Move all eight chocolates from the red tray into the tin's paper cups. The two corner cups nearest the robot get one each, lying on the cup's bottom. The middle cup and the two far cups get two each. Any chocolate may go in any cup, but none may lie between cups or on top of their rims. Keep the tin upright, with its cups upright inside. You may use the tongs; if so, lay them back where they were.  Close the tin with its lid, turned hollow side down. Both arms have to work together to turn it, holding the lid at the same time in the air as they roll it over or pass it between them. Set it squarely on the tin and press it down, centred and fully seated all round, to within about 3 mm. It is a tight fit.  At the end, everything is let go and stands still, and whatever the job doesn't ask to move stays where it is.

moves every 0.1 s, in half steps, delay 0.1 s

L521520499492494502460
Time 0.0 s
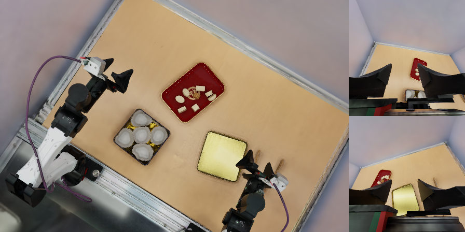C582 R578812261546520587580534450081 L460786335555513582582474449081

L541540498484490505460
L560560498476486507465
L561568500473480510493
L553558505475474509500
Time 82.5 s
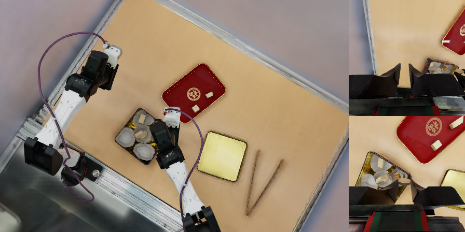C582 R493850286500580560599508489037 L442829335521587545591500458027

R447460455508554502490
R447456464509554504490
R449454475512550504490
R466464486513542502490
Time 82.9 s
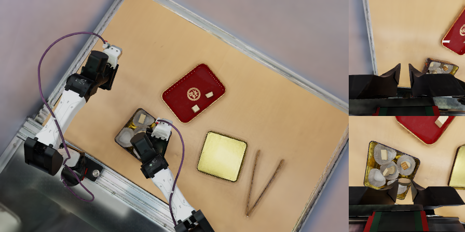C582 R483849276510582556595509470037 L442829335521587545591500458027

R479482489509538499490
R487492494507534496490
R483490499510530496490
R479486501510524496490
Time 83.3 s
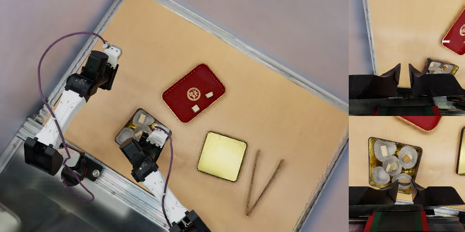C582 R479850271517583553589510456037 L442829335521587545591500458027

R482482502512520497490
R485478507512518497490
R486478508512518497490
R485478509511516495490
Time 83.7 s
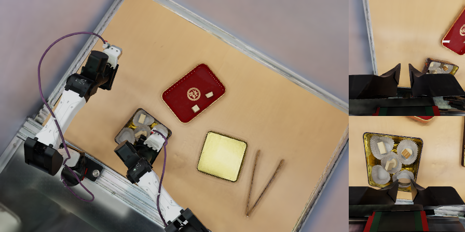C582 R476852269521583551586510449037 L442829335521587545591500458027

R485480509511516495490
R487478510511512495490
R494476513511510495490
R498472515513506494490
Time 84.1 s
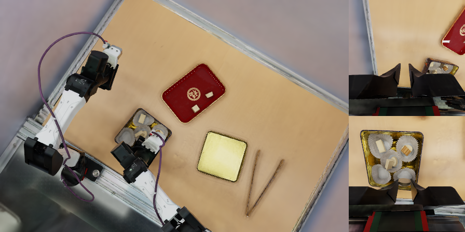C582 R475853267523584549583510445037 L442829335521587545591500458027

R497470518513504494490
R498470520513504494490
R497470518513504494490
R497474518511502495490
